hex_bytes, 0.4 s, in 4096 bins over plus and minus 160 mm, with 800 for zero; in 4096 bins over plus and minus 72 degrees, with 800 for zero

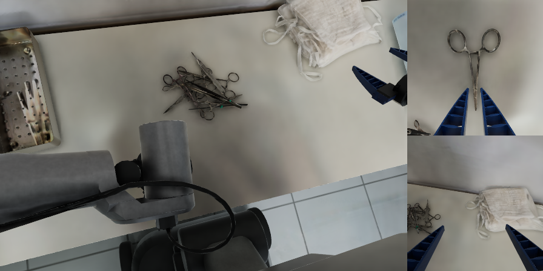R 440 478 255, -39 58 72, 89 3 46, 101. L 17 678 56, -1 100 7, -98 0 -21, 18. Camera 703, 18 97 19, 98 -18 0

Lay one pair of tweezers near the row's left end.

80080080080080080000060B58556E811874617CE9
